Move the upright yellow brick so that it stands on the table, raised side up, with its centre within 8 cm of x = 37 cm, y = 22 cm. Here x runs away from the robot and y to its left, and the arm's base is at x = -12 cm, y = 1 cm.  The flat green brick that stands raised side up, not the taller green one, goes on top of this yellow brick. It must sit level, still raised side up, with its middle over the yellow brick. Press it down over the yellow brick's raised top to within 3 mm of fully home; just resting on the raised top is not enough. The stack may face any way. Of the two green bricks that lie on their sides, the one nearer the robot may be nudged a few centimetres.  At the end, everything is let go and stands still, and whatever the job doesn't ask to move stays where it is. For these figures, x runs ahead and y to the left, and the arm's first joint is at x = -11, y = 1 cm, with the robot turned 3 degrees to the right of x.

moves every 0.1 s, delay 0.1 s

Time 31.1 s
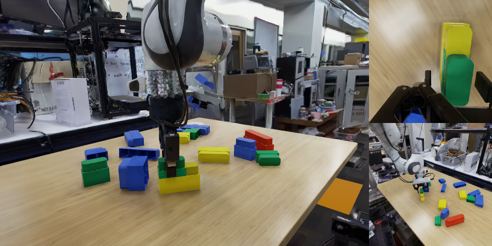C513 R488558376500600501521501402061e558410333

R507439497
R510457496
R513476495
R514488495
R514492495
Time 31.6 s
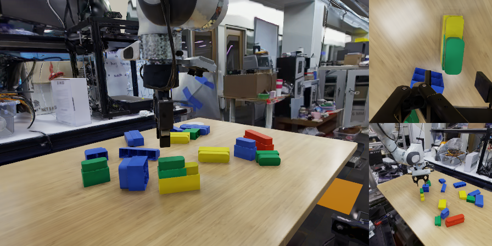C513 R486543377499600500521501402061e564403329

R511491497
R507490498
R503492499
R501495499
hold
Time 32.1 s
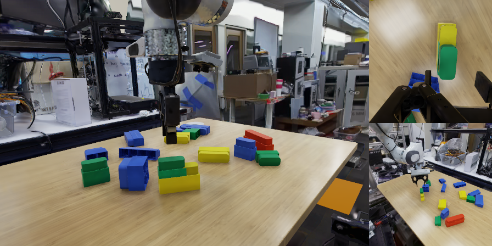C513 R489541376500600499520499402061e567401329

R499502500
R499503501
R498503502
R498503502
R498503502
R498503502
R498503502
R498502502
R497502502
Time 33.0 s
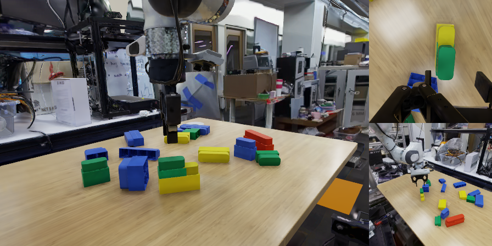C513 R490541375500600499521499402061e567401328

R497501502
R497500502
R497500502
R497500502
R498500501
hold
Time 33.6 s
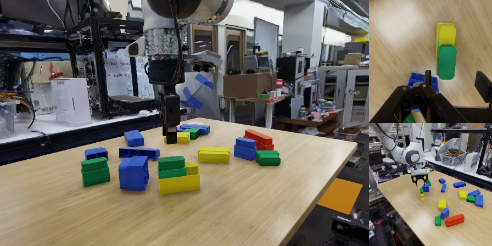C513 R489541376500600499521499402061e567401328

hold
hold
hold
hold
hold
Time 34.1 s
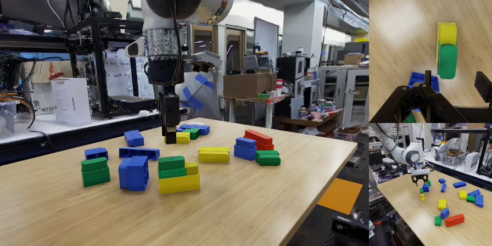C513 R489541376500600499521499402061e567401329

hold
hold
hold
hold
hold
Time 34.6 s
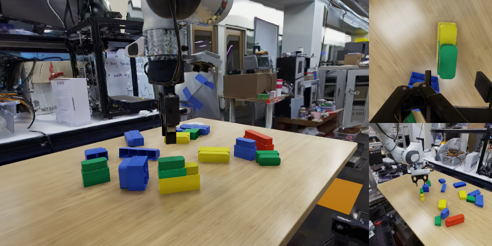C513 R489541376500600499521499402061e567401329

hold
hold
hold
hold
hold
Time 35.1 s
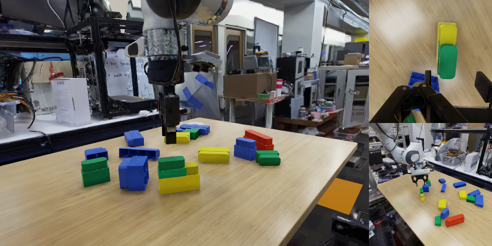C513 R489541376500600499521499402061e567401329

done
